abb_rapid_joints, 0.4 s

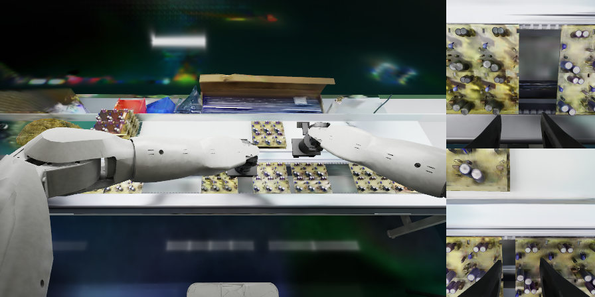R joints -56 -45 90 78 -115 -34 -40, 628 -255 88, 26 1 -97, 0 -100 -1, 36. L joints 65 24 -106 -86 137 12 -59, 536 -12 100, 21 0 -98, 0 -100 0, 36. Torso joints -92. Base. Head 0 58. Camera 161 58 861, 54 -1 -84, 0 -100 0
T_ROB_R: MoveAbsJ [-56.2,-45.4,90.1,77.7,-114.8,-33.6,-39.6], vmax, fine, tool0;
T_ROB_R: g_MoveTo 35.7;
T_ROB_L: MoveAbsJ [65.4,24.3,-106.2,-85.5,136.9,11.8,-59.2], vmax, fine, tool0;
T_ROB_L: g_MoveTo 36.2;
Set_torso [-91.8];
Set_base [0.0,0.0,0.0];
Set_head [0.0,57.9];

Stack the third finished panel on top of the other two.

T_ROB_R: MoveAbsJ [-54.2,-52.4,91.0,85.0,-113.6,-31.1,-39.3], vmax, fine, tool0;
T_ROB_R: g_MoveTo 37.4;
T_ROB_L: MoveAbsJ [65.5,24.2,-106.2,-85.6,136.9,11.8,-59.1], vmax, fine, tool0;
T_ROB_L: g_MoveTo 37.0;
Set_base [-0.3,0.1,0.0];
